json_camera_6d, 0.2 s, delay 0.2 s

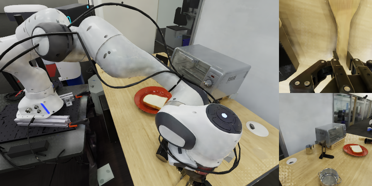R 167 311 471, 1 77 63, 60 50 -62, 21. Camera 550, 0 -78 -62
{"arm": {"position": [0.167, 0.311, 0.471], "rotation": [0.799, -0.384, 0.462, 0.601, 0.502, -0.621], "gripper": 0.021}}

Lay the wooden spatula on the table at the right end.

{"arm": {"position": [0.166, 0.306, 0.466], "rotation": [0.799, -0.384, 0.462, 0.601, 0.503, -0.621], "gripper": 0.036}}
